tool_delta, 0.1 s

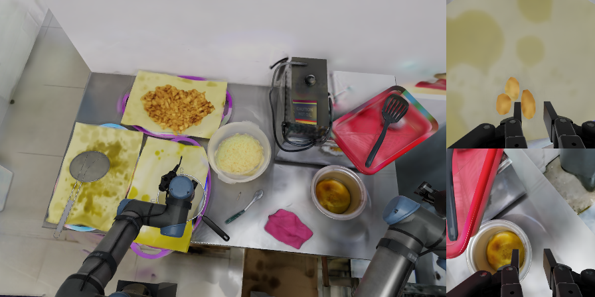R 607 906 206, 7 92 39, 74 21 -64, 27. L -152 1242 274, -6 99 11, 56 -5 82, 25. Camera 1307, 0 93 37, 100 0 0

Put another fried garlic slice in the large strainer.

R500500500500500500499 L514504443500500500499
